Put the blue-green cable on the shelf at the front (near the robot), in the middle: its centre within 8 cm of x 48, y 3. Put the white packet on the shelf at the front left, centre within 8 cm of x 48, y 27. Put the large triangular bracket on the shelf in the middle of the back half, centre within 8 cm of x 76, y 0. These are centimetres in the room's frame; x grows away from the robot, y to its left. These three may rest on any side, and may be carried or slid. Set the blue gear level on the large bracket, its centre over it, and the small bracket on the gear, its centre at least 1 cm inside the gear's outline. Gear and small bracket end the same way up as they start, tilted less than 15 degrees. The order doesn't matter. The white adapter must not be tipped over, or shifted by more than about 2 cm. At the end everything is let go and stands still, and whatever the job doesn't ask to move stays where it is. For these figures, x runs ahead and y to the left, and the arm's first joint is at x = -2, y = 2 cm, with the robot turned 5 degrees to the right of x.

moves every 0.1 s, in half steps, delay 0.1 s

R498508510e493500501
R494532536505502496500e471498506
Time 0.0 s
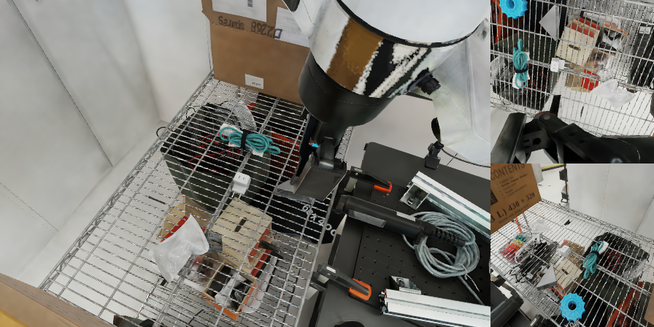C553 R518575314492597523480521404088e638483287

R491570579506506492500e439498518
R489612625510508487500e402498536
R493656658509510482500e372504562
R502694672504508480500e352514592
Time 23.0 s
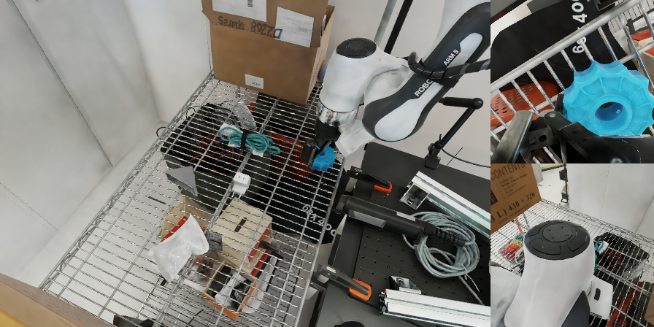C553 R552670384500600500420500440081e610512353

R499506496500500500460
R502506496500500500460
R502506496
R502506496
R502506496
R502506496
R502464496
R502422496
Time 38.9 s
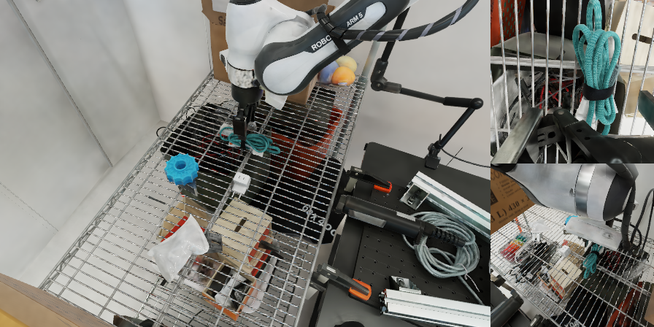C553 R501653396499600499469499405070e597528358

hold
R503500500
R504500502
R503518500502504499500
R503538500502508499500
R500560500502508499500
R497574503501506502500
R493574504503506503500
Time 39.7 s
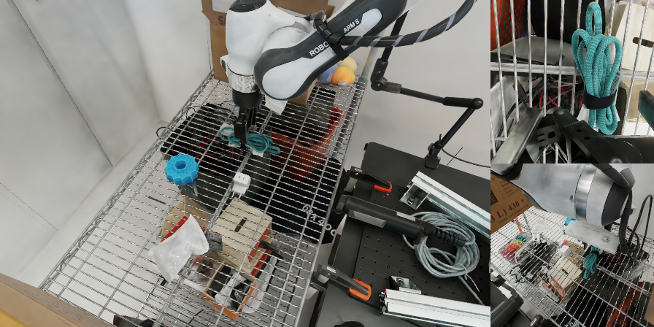C553 R503659395501600498468498405070e595530358

R491570508503506503500
R491552511505504503500
R489536512505504503500
R491518511505504503500
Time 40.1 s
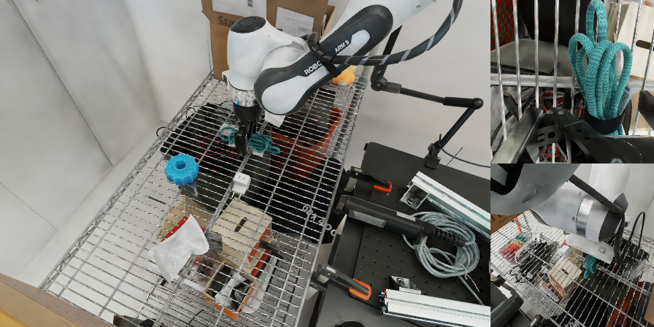C553 R503668395501600497468497405070e593536360

R491508511507504502500
R492502509507504502500
R494502508507504502500
R495502507507504502500
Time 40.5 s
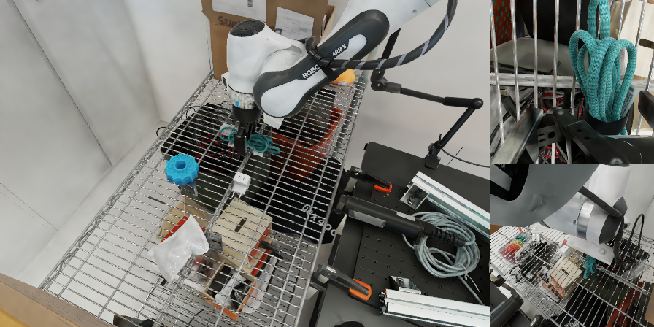C553 R502668395501600497468497405070e593537360

R497504508507504502500
R497502505504504502460
R498502501501502502460
R500502500501502502460
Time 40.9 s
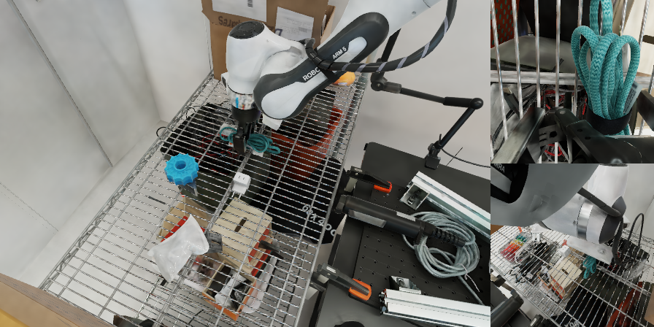C553 R501669396500600499467499406057e592537360

R502502499500500500460
R502502499500500500460
R503500497500500500461
R503502497500500500465
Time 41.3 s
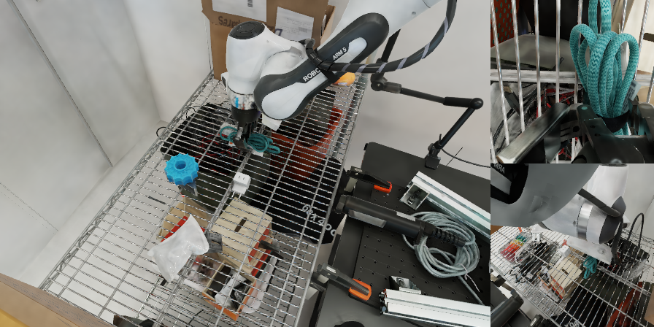C553 R501669396500600500466500406035e592537360

R503502497500500500465
R503502497500500500465
R503502497
R503502497
R503502497
R503502497
R503460497
R503418497
R505420496
R509428492
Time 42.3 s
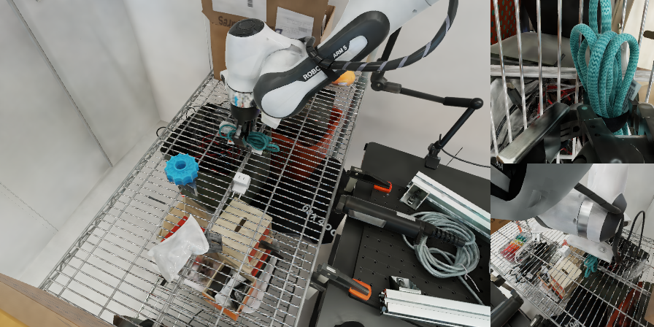C553 R499665397498600501467501406034e592536359

R520450486495500497490
R524470482493500495490
R523478481492500497490
R521480482492500497490
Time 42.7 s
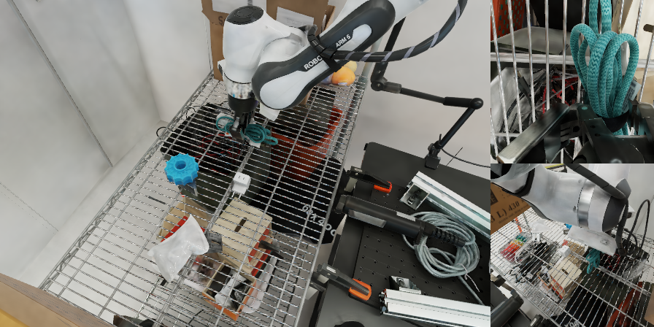C553 R499661397499600502466501406034e593532358

R517478486495500497490
R512480492
R506486495
R503494497
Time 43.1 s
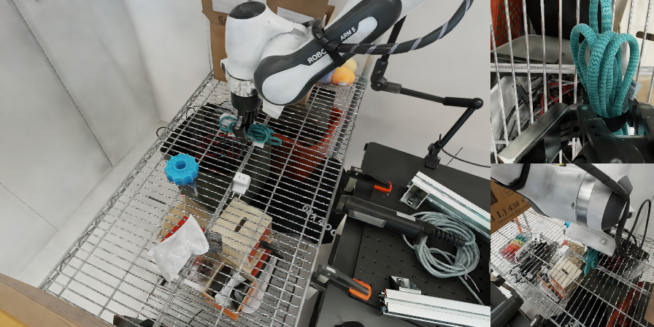C553 R501658396500600499465499406034e595531358

hold
R498506501
R497506503
R495506504
